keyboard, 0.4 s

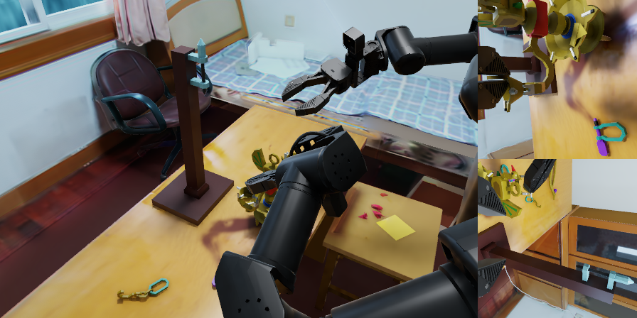R 139 449 822, -84 37 -39, -48 -19 86, 58. L 32 553 618, -62 63 47, -63 -4 -78, 7. Camera 760, 0 61 79, 100 0 0

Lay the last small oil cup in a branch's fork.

L> d1 f3 s1 x7
